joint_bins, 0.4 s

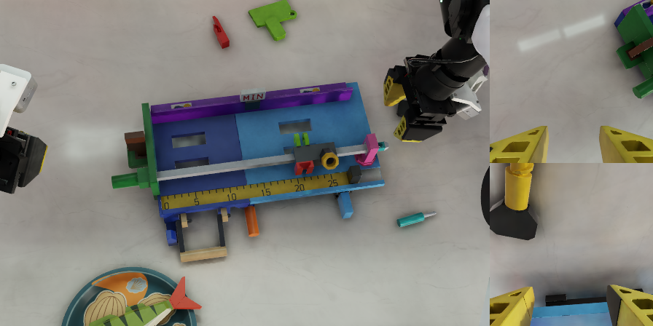R joints -3 136 117 -78 -20 79, 438 -273 50, -9 34 -94, -99 -13 4, 50. L joints -7 76 66 -50 7 11, 327 244 180, 47 -18 -86, -34 -94 0, 35. Camera 3 2 859, 40 -5 -91, -3 -100 4

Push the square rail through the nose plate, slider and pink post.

128 129 122 135 128 129 136 128 128 128 129 127 127 99
